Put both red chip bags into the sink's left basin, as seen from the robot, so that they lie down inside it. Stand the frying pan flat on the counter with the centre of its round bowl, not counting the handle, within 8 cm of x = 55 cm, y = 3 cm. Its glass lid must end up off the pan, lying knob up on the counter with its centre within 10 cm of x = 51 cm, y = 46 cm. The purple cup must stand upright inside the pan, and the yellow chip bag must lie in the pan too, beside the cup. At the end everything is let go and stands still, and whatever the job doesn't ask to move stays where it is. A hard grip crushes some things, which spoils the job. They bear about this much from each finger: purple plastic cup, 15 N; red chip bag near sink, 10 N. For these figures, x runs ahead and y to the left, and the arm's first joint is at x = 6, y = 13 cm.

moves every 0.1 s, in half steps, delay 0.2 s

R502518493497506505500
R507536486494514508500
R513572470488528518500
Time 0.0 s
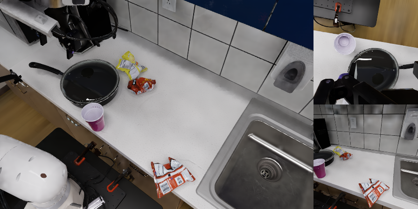C555 R425620382474596495411478541088e405554271

R518602460484538525500
R522634449480552532500
R524656442475560538500
R526664441473566540500
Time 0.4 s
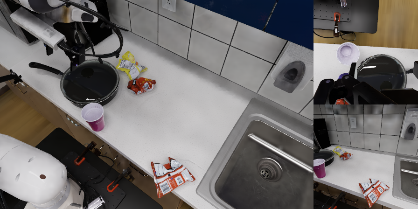C555 R427629377467594491418476552088e406553272

R529666445471568541500
R536654457471568541500
R542644470471570541500
R553630488470570541500
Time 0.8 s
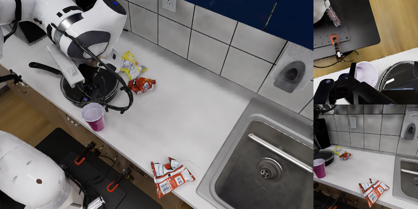C555 R432653367446584492444472578088e409551279

R562620500468568542500
R573610516466568542500
R584604529466568542500
R594592541467564540500
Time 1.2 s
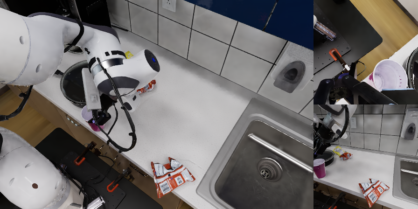C555 R438672362429570502479476595088e421549295

R597584547467560540500
R582564544472548534500
R566546538477538531500
R543522530487524520500
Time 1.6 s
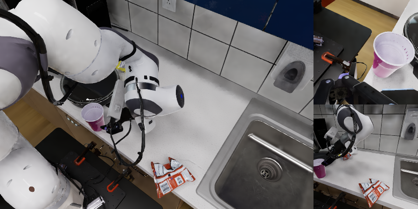C555 R450686366420558517514490599088e439553314

R525504522493514514500
R513490517496508509500
R508484514498506507500
R505484511499506504500
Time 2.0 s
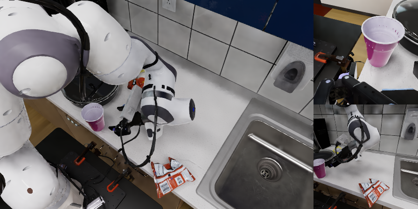C555 R456692368417552522525499597088e449559323

R505484509499506504500
R504488507499506504500
R503492503
R502496501
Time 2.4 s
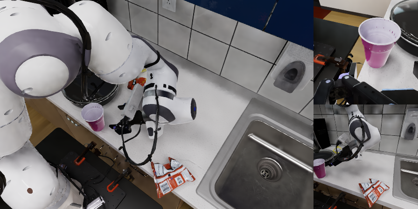C555 R457691369417551523527500596088e449559324

hold
hold
hold
hold
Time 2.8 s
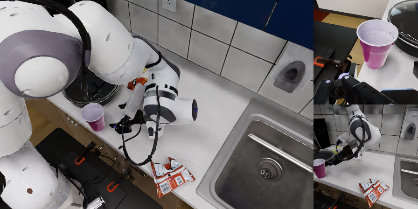C555 R457690370417550524528500596088e449559324

R481510505
R464518512
R443532517
R427544521
R427552520498496494500
R429556515500496492500
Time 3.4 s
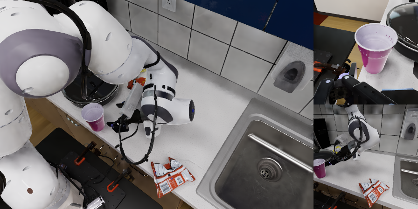C555 R453691372416548526530501596088e449560324

R439552510500496492500
R446548506502496493500
R455544504502496493500
R461542502502496491500
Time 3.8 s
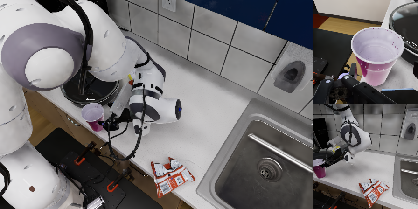C555 R443696375415547525529502596088e448560327

R463540502502496491500
R463538502502496491500
R463538502502496491500
R463538500502496491500
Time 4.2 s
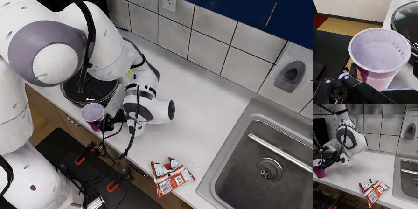C555 R438699377415547525529502596088e447561330

R472532497502496491500
R481528493502496491500
R490524492502496491494
R494520491502496493494
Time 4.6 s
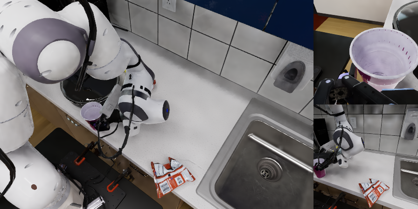C555 R434701378415547525529502596088e447562331

R494520491502496493500
R494520491502496493500
R492518494502498493500
R493512496
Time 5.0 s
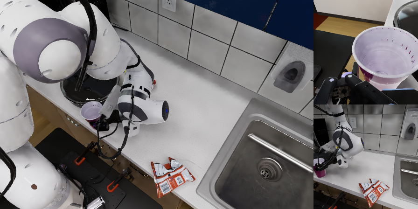C555 R434702378416548524529502596081e447562332

R495504497
hold
hold
R502496501
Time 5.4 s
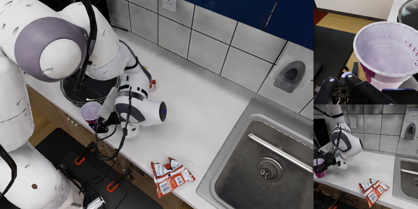C555 R433704377417550524528500596081e447562332

R502496501
R502496501
R502496501
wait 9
R494492502
R491484505
R493472504
R493462504
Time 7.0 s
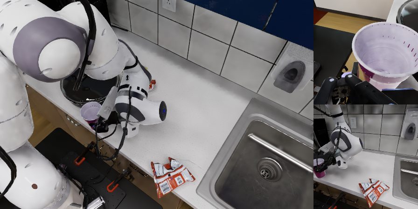C555 R433704378417550524528500596082e446562332

R508452508
R523444510
R539440513
R553438513497496505500
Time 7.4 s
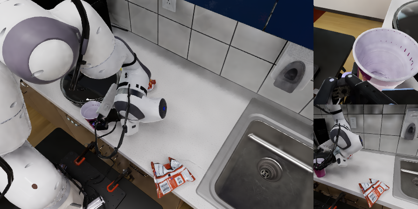C555 R434700379418551526529498596082e445560329

R557444512495494505500
R556450510495494505500
R538466502495494505500
R520480497495494505500
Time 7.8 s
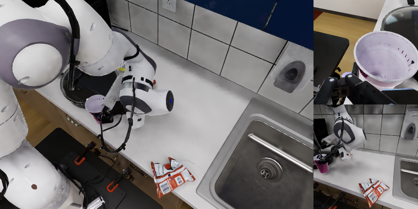C555 R441692383419551527530497595082e443558325

R506490490493494506500
R501494487493492506500
R501494487493492504500
R501494487493492504500
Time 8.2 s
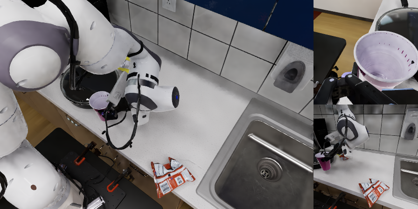C555 R445690384419551528531497595082e443557324

R504496493495494503500
R503498497
R503502497
R502506499
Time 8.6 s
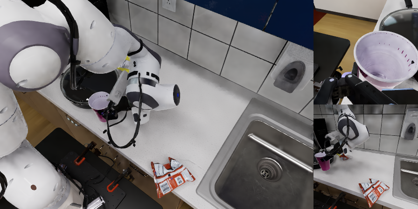C555 R444689383417551524528500596082e443557324

R502506499
R500506500
hold
hold
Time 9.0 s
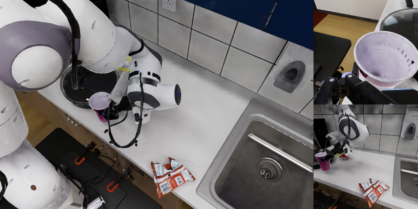C555 R445689383417550524528501596082e444558325

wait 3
R516498504502504499500
R531498508
R560498517502510499500
R583500524500514500500
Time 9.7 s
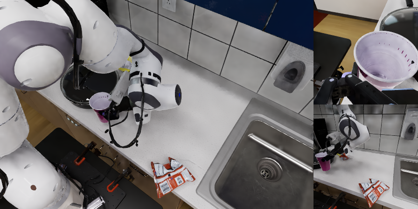C555 R446689383417550524528501596082e445558325

R607502529501518502500
R623504536499520502500
R634506539499522502500
R638506544499522504500
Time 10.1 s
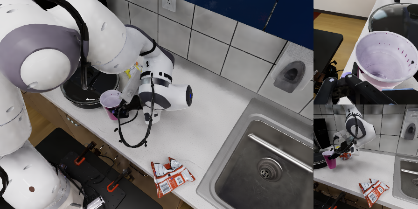C555 R458688385419551530534499594082e448560326

R638506550499524504500
R639506554499524504500
R639508556501524504500
R640508558501524504500
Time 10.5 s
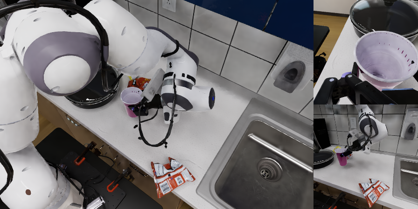C555 R478688389423551537543500590082e456565329

R642508558501526504500
R642506558502526506500
R643506557502526506500
R643506557502524506500
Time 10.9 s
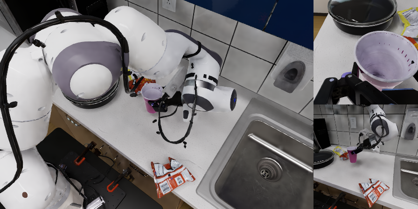C555 R499688394427552545553500585082e465573332

R644506559503524503500
R644506559503524503500
R638506559503524503500
R633506556503522505500
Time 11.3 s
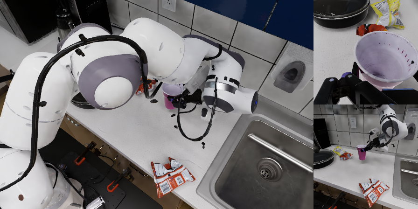C555 R520688400433552553562500578082e473582333

R608518550503518505500
R587532545503514505500
R554546539503510505500
R530556535505508505500
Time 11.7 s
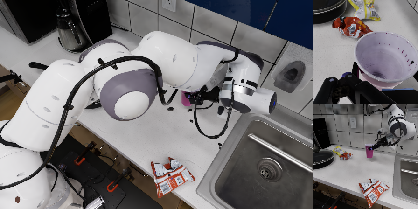C555 R538689404439552559569500572082e481592333

R516550531505506505500
R512542528505506505500
R511532524507506502500
R508528523506506500500
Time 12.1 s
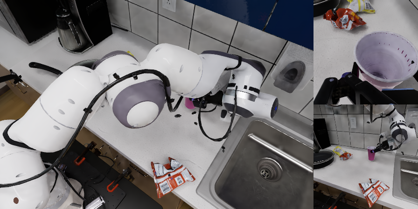C555 R541697405439552559570502571082e485601334

R508526521506506500500
R505528519506506500500
R507520519508506498500
R508514521508506498500
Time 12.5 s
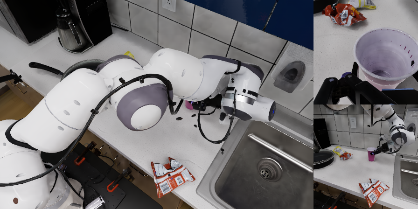C555 R541701405438552559570503571082e486604334

R510508522508506498506
R511504524508506498506
R511502524508506498500
R510502522508508498500
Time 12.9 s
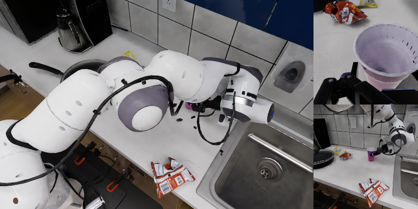C555 R541703405437551559570504571086e486605334

R509506518505506497500
R507506511503504497500
R503504505
hold
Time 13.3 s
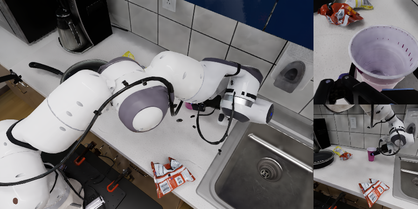C555 R542703407439550561571501570088e486606334

hold
hold
hold
hold
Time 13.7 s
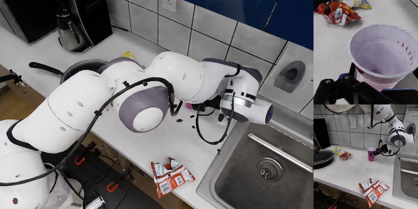C555 R542704407440550562572500569088e487606334

R512494482
R524488467
R538480448
R545472434
R530448426
R515428424499494502500
R491408428494490500500
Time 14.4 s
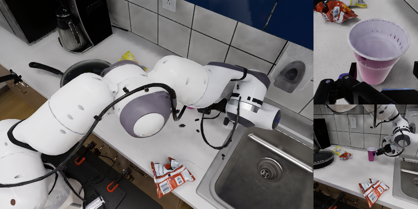C555 R549701402443550565574498567088e488605331

R472388433493488496500
R430406463484478479500
R392430489480472464500
R359466521474466449500
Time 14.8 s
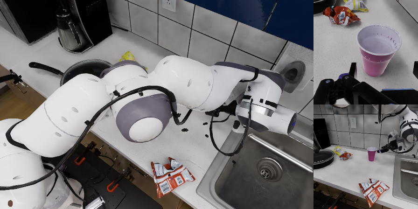C555 R552690394443551565573496568088e487600327

R341494540470462440500
R331506543468462436500
R333510534470462435500
R341510524472462435500
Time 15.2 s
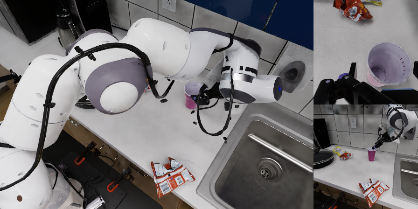C555 R539685401449570550560487579088e473582333

R349508517474462434500
R355508516475462436500
R360506519475464436500
R364504524475466436500
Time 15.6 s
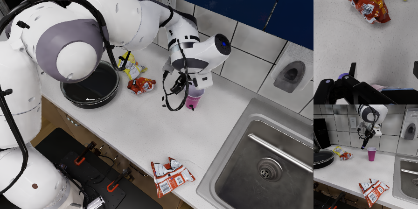C555 R518688412469590531538482591088e452567337

R367504529477466436500
R372504534477466436500
R377504535479466435500
R389504534480468439500
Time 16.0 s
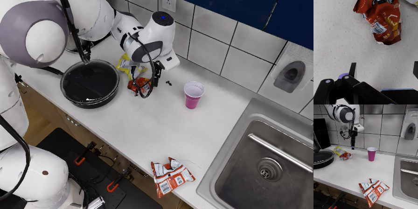C555 R498691421497599515514485598088e436561337

R401504533483472444500
R430500525486478456500
R457500518490484463500
R489500507494492477500
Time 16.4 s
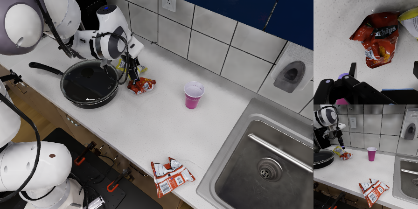C555 R478692428525597507493495600088e424560339

R512498497496496485500
R521496492497500490500
R523494494498500492500
R519494495498500492500
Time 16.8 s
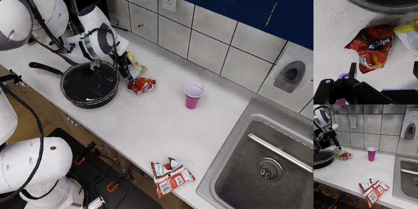C555 R472693431534594506487499599088e418561341

R514494496498500494500
R510496497
R506498498
hold
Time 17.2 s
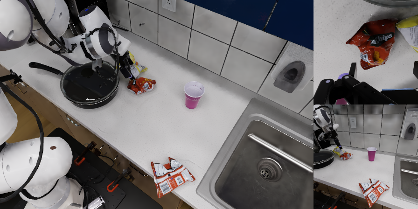C555 R474693430536593506486499599088e418561341

hold
hold
hold
hold
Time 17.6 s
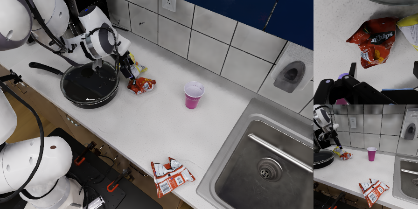C555 R475693430537593505487499599088e418561341

hold
R508518500
R516540498499504498500
R529570499500506500500
R538594502500506500500
R541600508
R537600513
R527584516505502503500
